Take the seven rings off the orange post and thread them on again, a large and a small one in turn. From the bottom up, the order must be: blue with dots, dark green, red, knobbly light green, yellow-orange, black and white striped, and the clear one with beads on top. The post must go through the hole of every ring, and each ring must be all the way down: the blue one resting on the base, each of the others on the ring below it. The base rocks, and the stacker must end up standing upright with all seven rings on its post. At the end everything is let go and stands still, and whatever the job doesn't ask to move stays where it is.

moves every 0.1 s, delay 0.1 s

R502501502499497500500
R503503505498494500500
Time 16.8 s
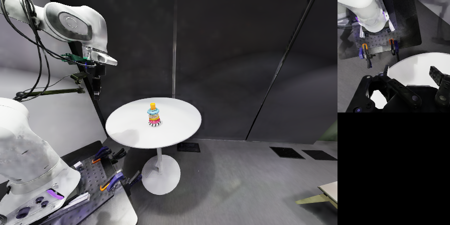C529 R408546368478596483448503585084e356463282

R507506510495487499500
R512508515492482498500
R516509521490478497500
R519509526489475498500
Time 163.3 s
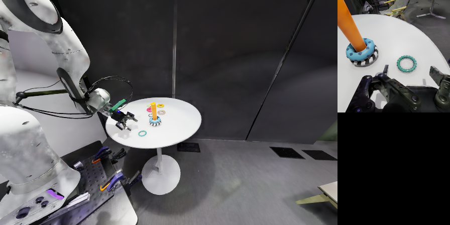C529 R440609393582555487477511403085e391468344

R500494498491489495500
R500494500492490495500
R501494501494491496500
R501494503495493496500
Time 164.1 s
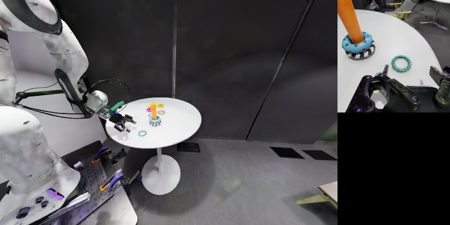C529 R440610389584553489486500401085e391468345

R502493507499496496500
R501494506499497497500
R501496504
R501498503
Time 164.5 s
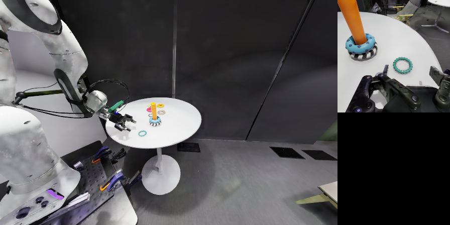C529 R440609390586550491489500401085e390468345

R501499502
hold
hold
R507506501
R513512500
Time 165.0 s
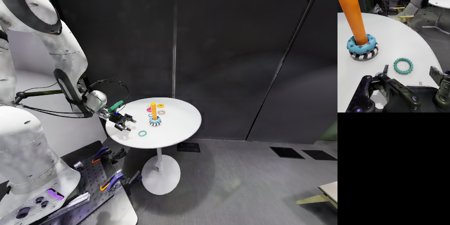C529 R440608391586550492490500400085e391468345

R522521499
R527527497
R526530497501502502500
R522530498502503503500
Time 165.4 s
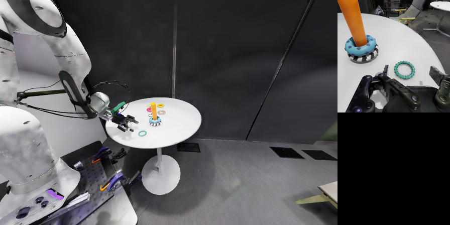C529 R446611390588548492492498400085e393470347

R517528499502503503500
R513524500503502503500
R508519501503502503500
R507517500503502503500
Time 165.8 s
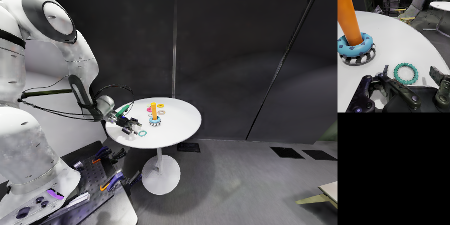C529 R451616390588548492492498400085e396473351

R507516500503502503500
R507516499503502503500
R507517499503502503500
R506517499502503503500
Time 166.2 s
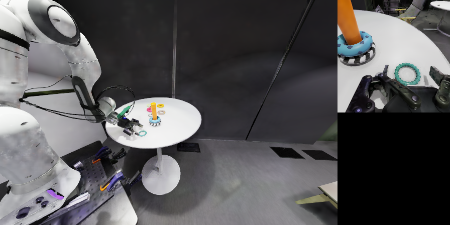C529 R453618390588548492492498400085e397475353

R505518499502503503500
R504516499502502503500
R503513499503502503500
R502511499503502503500
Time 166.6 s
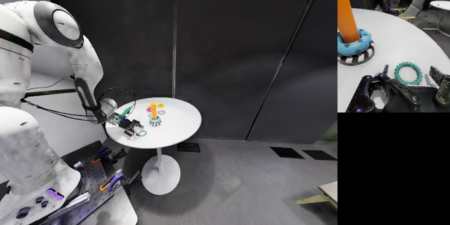C529 R454620390588548492492498400085e398476354

R502509499503502503500
R501509499503502503500
R501509499503502503500
R502508499502502502460
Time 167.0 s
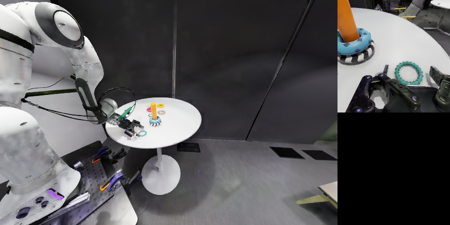C529 R454621390587548492492499400085e399477355

R501505499501502502460
R500503500500501501462
R500501500500500500472
R499500500500500500480
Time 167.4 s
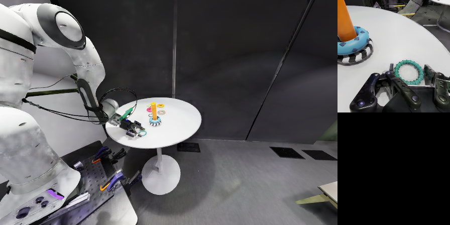C529 R454623390586550491490500401065e400477355

R499500500500500500480
R499500500500500500480
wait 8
R499491500
R499483500
R499463500
R499444500
R499425498
R499414494
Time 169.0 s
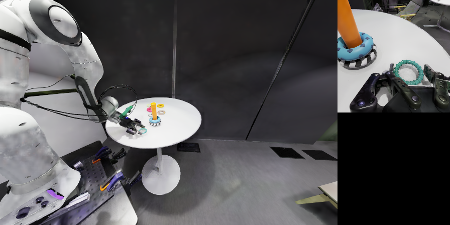C529 R455617392586550492490501401064e398474351

R499409491
R498431487
R498433486
R499434487
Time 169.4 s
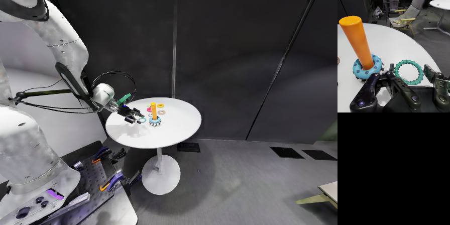C529 R455595395587549493490502401064e391463335

R500427491
R508428504
R515433516
R521455525
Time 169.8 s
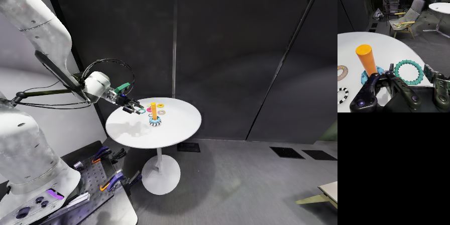C529 R457576397587549492490502400064e386458322

R524475531
R526493534497501502490
R526504536497502503490
R525510536497502503490
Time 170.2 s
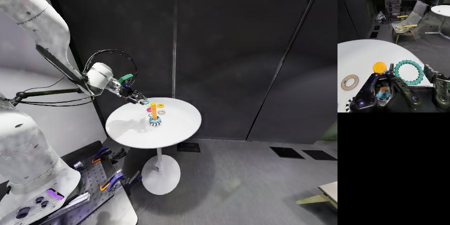C529 R463566406587548494491503400064e386458320

R523511533497501502490
R521509528497501502490
R515506520497500501490
R514502517
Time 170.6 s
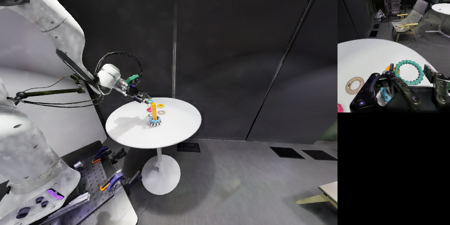C529 R469569415586550492490502401064e391461329

R512500514
R511499513
R511498511
R511498510
